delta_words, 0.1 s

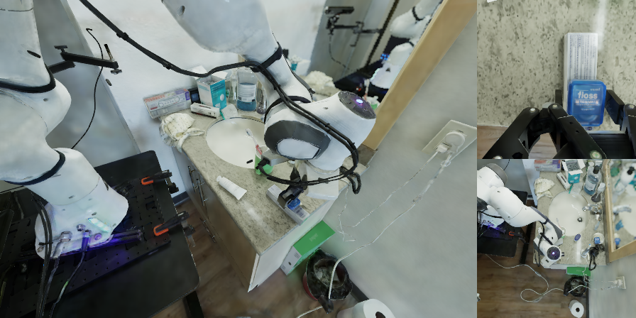R 164 478 313, -9 99 11, 79 0 62, 54. Camera 518, 1 70 72, 100 -1 0

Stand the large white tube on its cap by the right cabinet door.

R left 2 up 22 tipaway 0 open 1
